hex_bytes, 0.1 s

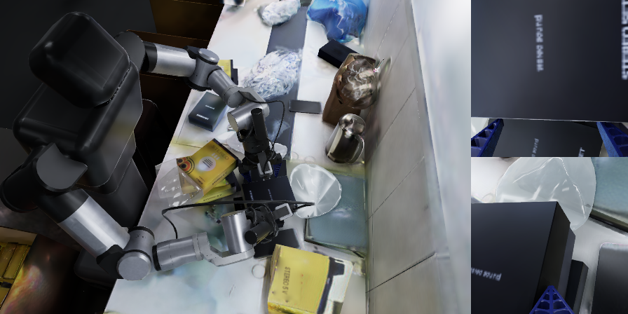R 132 1027 442, 49 68 55, 41 37 -83, 0. L 101 1028 579, 21 91 -35, -97 14 -21, 89. Camera 1159, 0 84 55, 100 0 0

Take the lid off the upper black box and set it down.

81E7F87ED800800800FFF8107EC7E6800800800201
